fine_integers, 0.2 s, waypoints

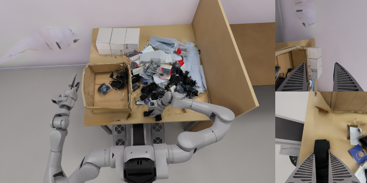R 348 -103 26, -3 37 -93, 100 7 -1, 36. L 514 402 354, 95 -7 -29, 29 -5 96, 78. Camera -46 -7 1330, 42 0 -91, -5 -100 -2
34764,-10311,2586,-19355,-20709,-3701,3597,51372,40205,35409,14924,13368,10264,7840

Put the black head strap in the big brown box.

34727,-10291,2583,-19349,-20712,-3700,2752,51372,40226,35417,14932,13364,10259,8015
